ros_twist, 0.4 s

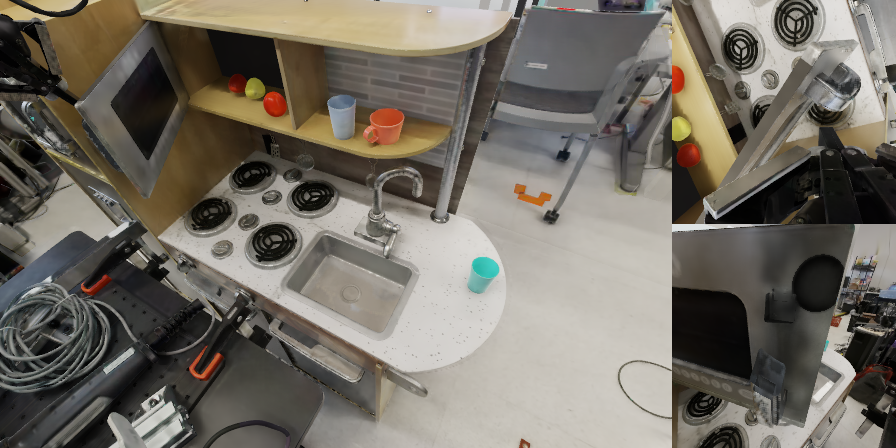R 435 195 392, 38 -16 -91, -86 30 -41, 0. Camera 287 -381 602, 50 41 -76, 55 -83 -9

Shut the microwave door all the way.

twist: {linear: {x: -0.002, y: 0.001, z: -0.002}, angular: {x: 0.00, y: 0.00, z: 0.00}}
gripper: {position: 0.000}
